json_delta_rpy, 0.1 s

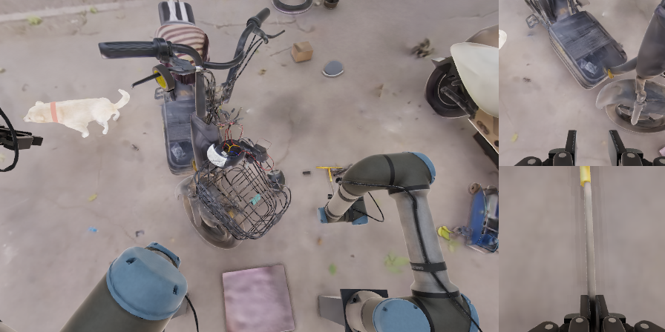R 540 -462 87, 18 -2 -98, -7 -100 1, 8. L 394 560 942, 42 -17 -89, -37 -93 0, 32. Camera 77 21 1467, 43 1 -90, 2 -100 0

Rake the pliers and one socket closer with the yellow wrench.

{"right": {"position": {"x": -4.1, "y": -1.8, "z": -0.2}, "rotation": {"roll": 0.2, "pitch": 0.3, "yaw": 0.8}, "grip": 0.00}}
